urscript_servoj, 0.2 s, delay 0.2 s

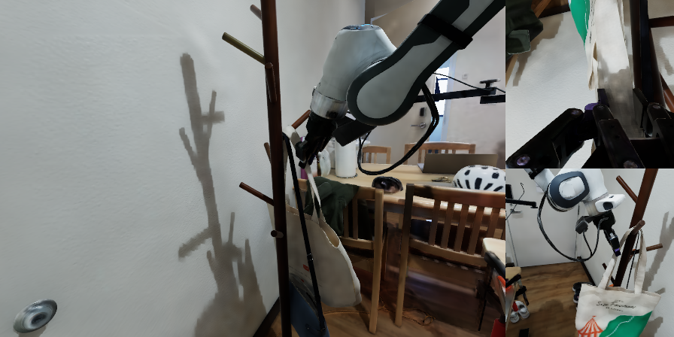R joints -61 -18 63 -144 0 163 18, 569 -14 350, 47 -24 -85, 24 96 -14, 28. Camera 297 562 502, 62 -75 -24, -78 -62 -10
servoj([-1.0649, -0.3143, 1.1027, -2.5056, 0.0020, 2.8504, 0.3176])
rq_move(174)

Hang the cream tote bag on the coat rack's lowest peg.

servoj([-0.7720, -0.4640, 0.6880, -2.5394, 0.1899, 2.6922, 0.0212])
rq_move(254)
